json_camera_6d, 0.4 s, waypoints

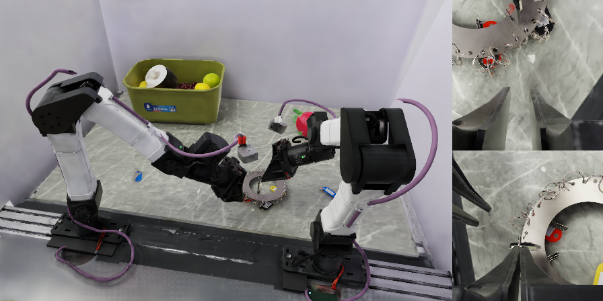R 110 73 880, -86 24 45, 40 -23 89, 1. L 37 124 869, 73 30 61, 42 50 -75, 17. Camera 705, 0 -78 -62
{"right": {"position": [0.110, 0.073, 0.880], "rotation": [-0.317, -0.943, -0.103, 0.400, -0.231, 0.887], "gripper": 0.001}, "left": {"position": [0.037, 0.124, 0.869], "rotation": [0.531, -0.811, -0.246, 0.422, 0.504, -0.753], "gripper": 0.017}}

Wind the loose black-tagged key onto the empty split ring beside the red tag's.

{"right": {"position": [0.110, 0.075, 0.879], "rotation": [-0.317, -0.943, -0.102, 0.398, -0.230, 0.888], "gripper": 0.000}, "left": {"position": [0.031, 0.124, 0.872], "rotation": [0.491, -0.870, -0.053, 0.703, 0.431, -0.566], "gripper": 0.016}}
